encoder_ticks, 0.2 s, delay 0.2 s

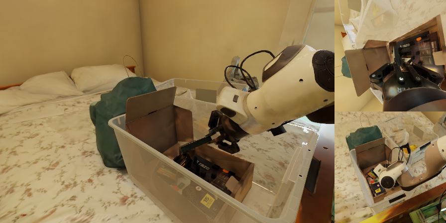R joints 22 6 34 -133 -65 132 32, 406 384 138, 64 -18 -74, -71 22 -67, 18. Camera 168 783 441, 68 -60 -42, -66 -75 -1
2296,2114,2437,533,1305,3547,2409,18

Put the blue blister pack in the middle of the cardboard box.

2307,2094,2446,512,1322,3519,2433,0
